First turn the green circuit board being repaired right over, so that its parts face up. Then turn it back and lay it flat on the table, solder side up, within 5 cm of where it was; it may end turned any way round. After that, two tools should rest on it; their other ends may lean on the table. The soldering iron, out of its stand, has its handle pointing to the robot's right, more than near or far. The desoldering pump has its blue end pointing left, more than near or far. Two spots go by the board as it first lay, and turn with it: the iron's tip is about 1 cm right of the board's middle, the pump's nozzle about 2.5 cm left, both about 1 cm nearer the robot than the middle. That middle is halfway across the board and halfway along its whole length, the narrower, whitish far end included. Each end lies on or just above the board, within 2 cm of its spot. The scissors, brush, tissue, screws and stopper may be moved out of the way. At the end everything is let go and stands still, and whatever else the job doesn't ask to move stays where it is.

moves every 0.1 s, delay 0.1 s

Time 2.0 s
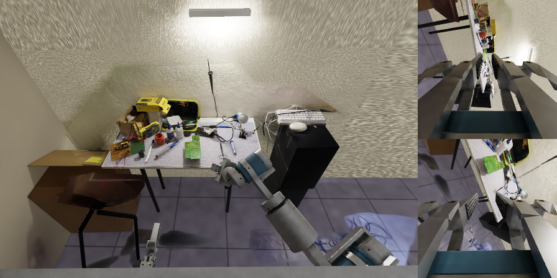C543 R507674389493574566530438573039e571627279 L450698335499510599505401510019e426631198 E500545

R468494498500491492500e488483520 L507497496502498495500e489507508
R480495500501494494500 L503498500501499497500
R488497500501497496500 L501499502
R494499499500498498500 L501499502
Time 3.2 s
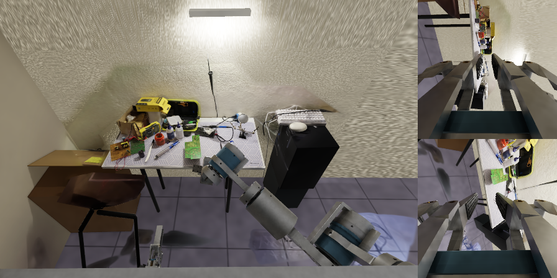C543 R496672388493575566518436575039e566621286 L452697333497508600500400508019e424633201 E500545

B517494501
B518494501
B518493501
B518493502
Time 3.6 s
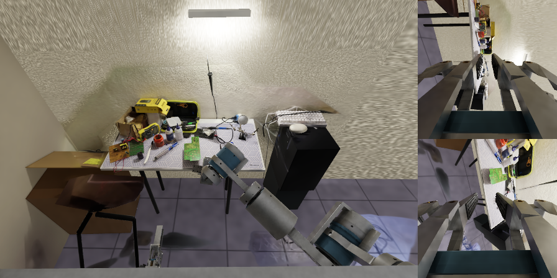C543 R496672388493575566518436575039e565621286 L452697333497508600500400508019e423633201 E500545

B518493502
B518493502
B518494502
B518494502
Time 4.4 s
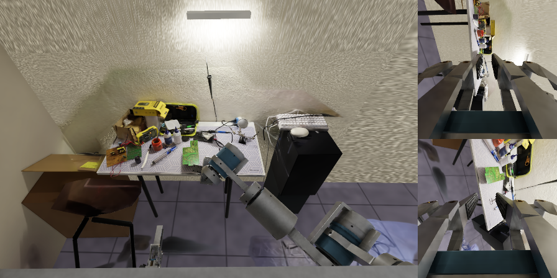C543 R496672388493575566518436575039e565621286 L452697333497508600500400508019e423633201 E500545

B518493502
B518493501
B518494502
B518494502
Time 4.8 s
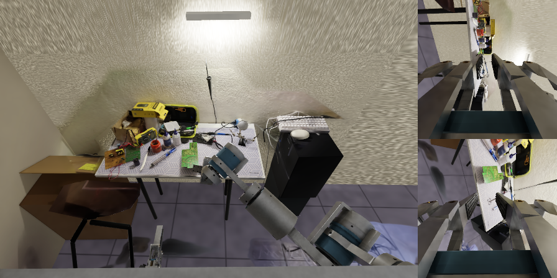C543 R496672388493575566518436575039e565621286 L452697333497508600500400508019e423633201 E500545

B518494502
B518493502
B518493502
B518493501
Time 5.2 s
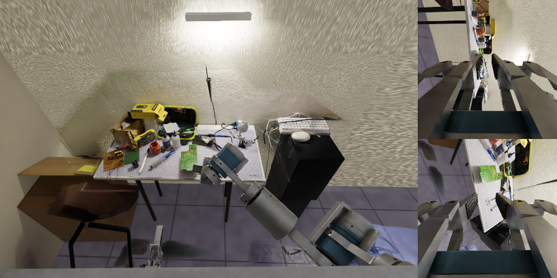C543 R496672388493575566518436575039e565621286 L452697333497508600500400508019e423633201 E500545

B518493501
B518493502
B518493502
B518494502
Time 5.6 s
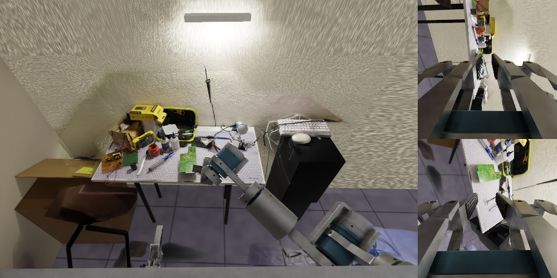C543 R496672388493575566518436575039e565621286 L452697333497508600500400508019e423633201 E500545

B519494502
B519494502
B518493502
B518493501
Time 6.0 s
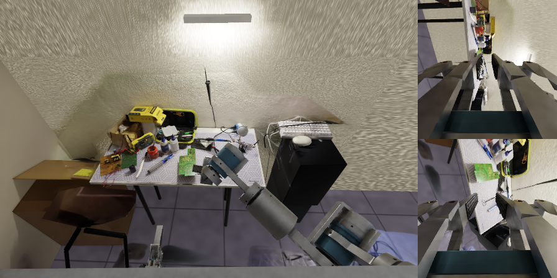C543 R496672388493575566518436575039e565621286 L452697333497508600500400508019e423633201 E500545

B518493501
B518493502
B518493502
B518493502
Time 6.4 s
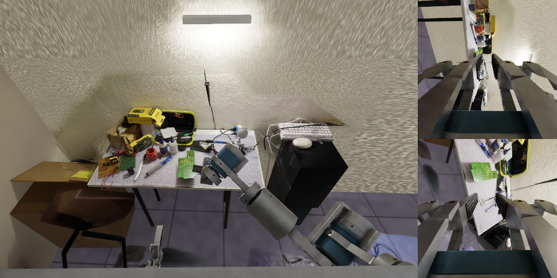C543 R496672388493575566518436575039e565621286 L452697333497508600500400508019e423633201 E500545

B518494502
B518494502
B518494502
B518493502
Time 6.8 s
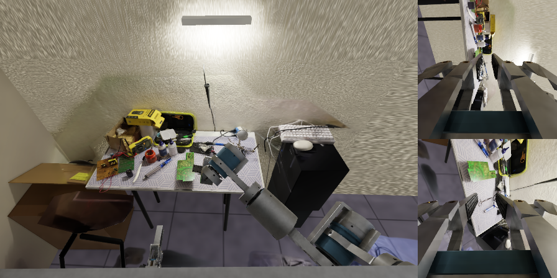C543 R496672388493575566518436575039e565621286 L452697333497508600500400508019e423633201 E500545

B519493502
B519493501
B519493501
B518493501
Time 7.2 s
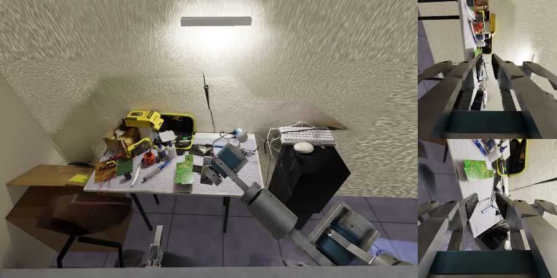C543 R496672388493575566518436575039e565621286 L452697333497508600500400508019e423633200 E500545

B518493502
B518494502
B518494502
B518494502
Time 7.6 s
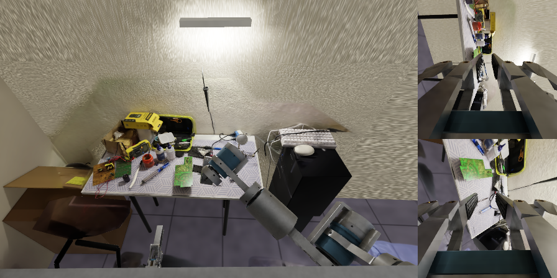C543 R496672388493575566518436575039e565621286 L452697333497508600500400508019e423633201 E500545

B518493502
B518493502
B518493502
B518493502
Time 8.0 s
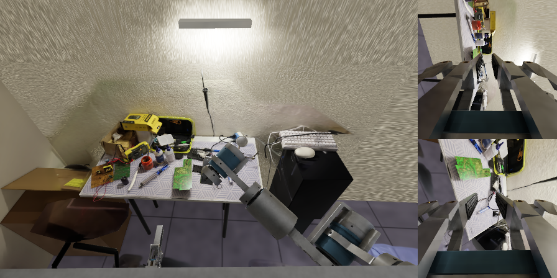C543 R496672388493575566518436575039e565621286 L452697333497508600500400508019e423633201 E500545

B518493502
B518493501
B518494501
B519494502
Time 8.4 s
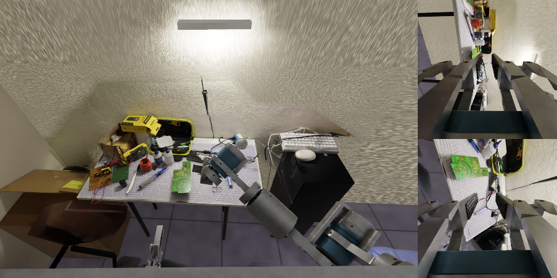C543 R496672388493575566518436575039e565621286 L452697333497508600500400508019e423633201 E500545

B518494502
B519493502
B518493502
B518493502
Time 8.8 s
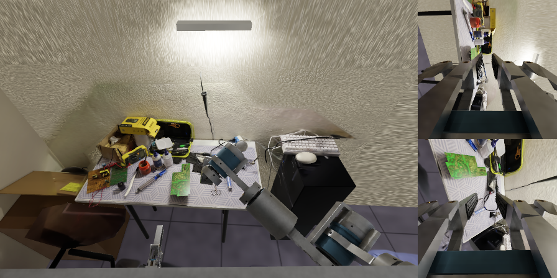C543 R496672388493575566518436575039e565621286 L452697333497508600500400508019e423633201 E500545

B518493501
B518493501
B518493502
B518494502
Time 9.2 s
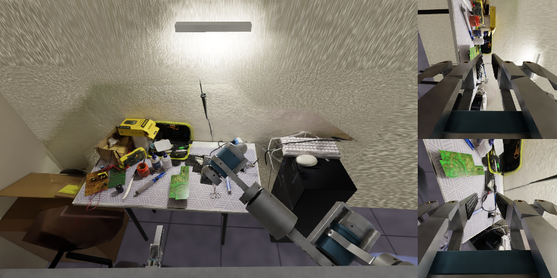C543 R496672388493575566518436575039e565621286 L452697333497508600500400508019e423633201 E500545

B518494502
B518494502
B519493502
B519493502
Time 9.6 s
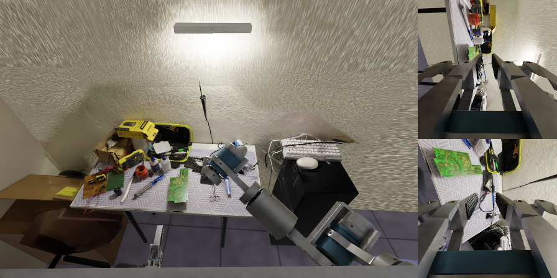C543 R496672388493575566518436575039e565621286 L452697333497508600500400508019e423633201 E500545

B519493502
B518493502
B518493502
B518493501
